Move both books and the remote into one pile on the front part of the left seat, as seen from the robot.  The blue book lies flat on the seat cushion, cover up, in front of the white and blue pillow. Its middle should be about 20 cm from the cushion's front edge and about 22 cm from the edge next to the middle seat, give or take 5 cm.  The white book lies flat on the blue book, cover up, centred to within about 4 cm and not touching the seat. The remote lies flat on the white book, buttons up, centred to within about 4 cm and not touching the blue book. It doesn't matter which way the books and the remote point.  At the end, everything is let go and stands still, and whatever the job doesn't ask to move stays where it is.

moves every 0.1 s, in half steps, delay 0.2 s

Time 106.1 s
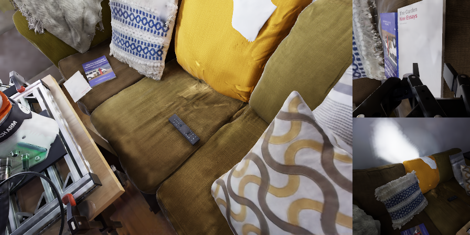C560 R309674407577548542459587474039e304539339

R487514496510498491500
R487514496510498491500e510548491
R488512496509498493500e509544493
R492508501509498493500
R497504508509498495500
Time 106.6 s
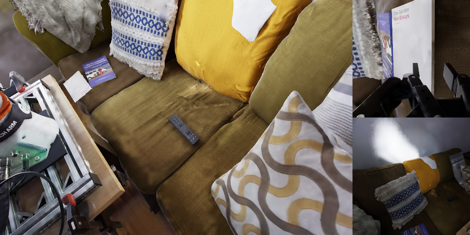C560 R306677404578546542461589476039e305545338

R502500511509498495500
R502500511507498495500
R503498509507496495500
R503498509507496495500
R503500507507496495500
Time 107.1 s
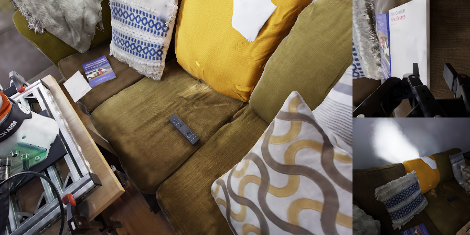C560 R306678405578546542461589476039e306547337

R501500504507498497500
hold
hold
hold
hold
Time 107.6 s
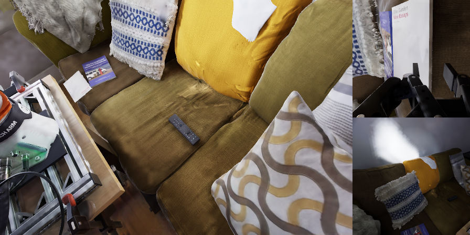C560 R307678406578543545463590478039e306549337

hold
hold
hold
hold
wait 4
R521506508
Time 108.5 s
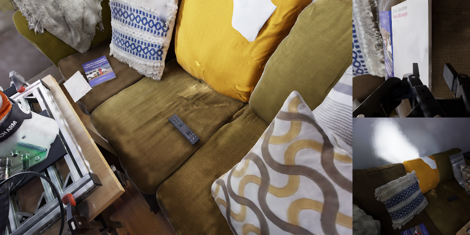C560 R306678406578543545463590479039e306549337

R536510514
R543514519500502500500
R543518521
R537520522
R531520519497500506500
R524520516497500506500
R520518513497500506500
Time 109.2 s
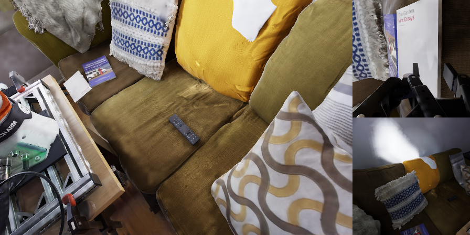C560 R313678408580540545465592480039e307549338

R518516513497500508500e510492524
R520516515497500506500e512492524
R524516514495500505500
R521516510495502507500
R513516504495502507500
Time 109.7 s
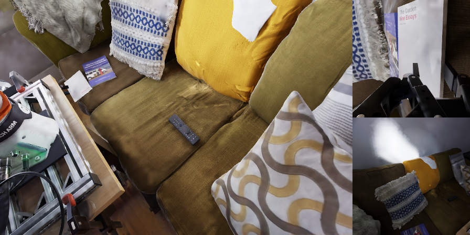C560 R317679411580539545466592481039e308549340

R506514501495500507500
R502512498495500507500
R500512498495500507500
R500512498495500507500
R500510498495500507500
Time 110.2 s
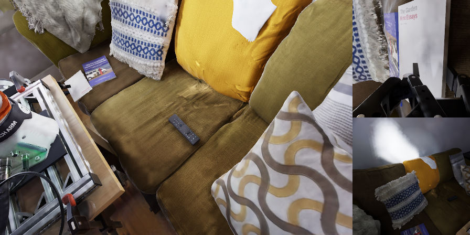C560 R318680412580540545465592480039e309549341

R502508498497502506500
R504504499
R504502499
hold
hold
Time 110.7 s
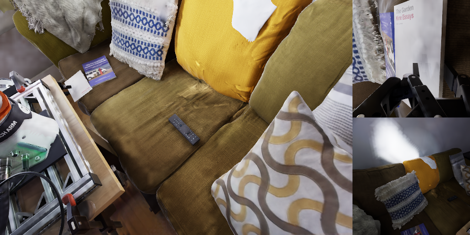C560 R318681412579543544463590479039e309549342

hold
R495482495500500500480
R489462494500500500480
R490442496500500498473
R494428501500498498483
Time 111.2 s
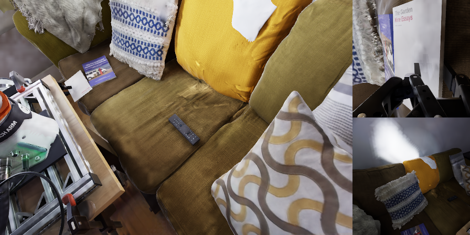C560 R318681411579544543462590479027e309546343

R498420502500498498482
R502420500500498498485
R503418496502498500486
R501416496502498500488
R499436496502498500490
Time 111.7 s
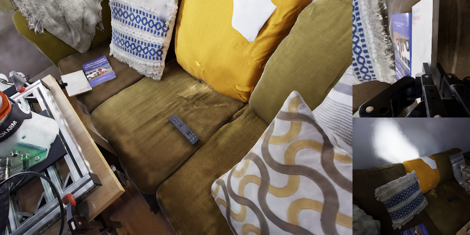C560 R318669412579543543463590478010e307535344

R498456498502498498490
R498472500502498498491
R500484502
R497490504
R495490505
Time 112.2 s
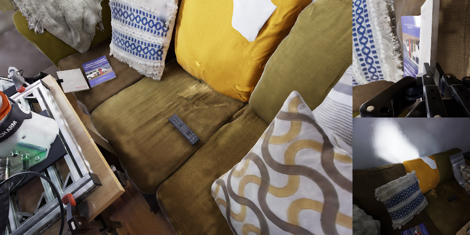C560 R318662411579544542461590478009e306527344

R493490507
R495490507
R497492506
R500496502
hold
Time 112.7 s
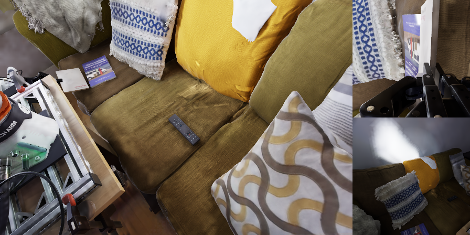C560 R317661411579543544462590479009e305526343

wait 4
R511482506
R520462515
R539464537
R552474553
R548490551
R555502558
